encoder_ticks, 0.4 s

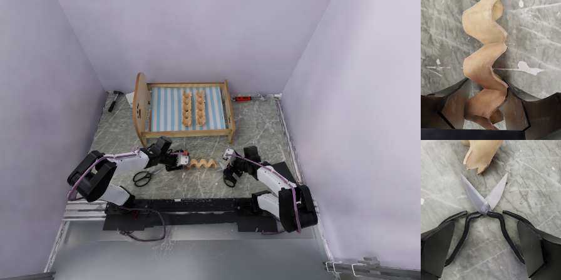R joints 14 63 19 -15 -33 -42, 190 -178 18, 28 65 -71, 92 -40 0, 85. L joints -36 83 32 -5 28 49, 216 80 23, 14 -68 -72, -98 -1 -18, 43. Camera -193 -20 974, 51 -5 -86, 0 -100 6
2212,2765,2265,1881,1667,1566,85,1644,2989,2415,1996,2362,2606,43

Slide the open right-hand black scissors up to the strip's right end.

2242,2796,2283,1908,1689,1610,86,1643,2990,2423,1982,2351,2606,40
